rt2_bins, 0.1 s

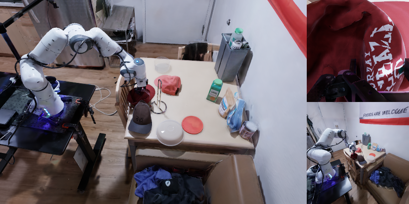R 551 346 47, 0 12 -99, 45 88 11, 66. Camera 825 -733 1253, -10 63 -77, 98 18 1

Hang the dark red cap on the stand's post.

0 128 128 134 128 128 128 180
